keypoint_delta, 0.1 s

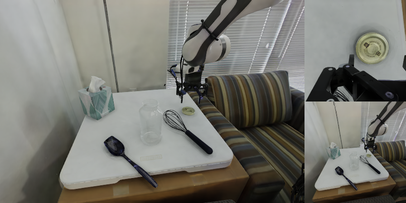R 183 375 638, 1 100 0, 99 -1 -15, 79. Camera 434, -1 50 87, 100 2 0

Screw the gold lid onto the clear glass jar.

R498520501493499500502502499
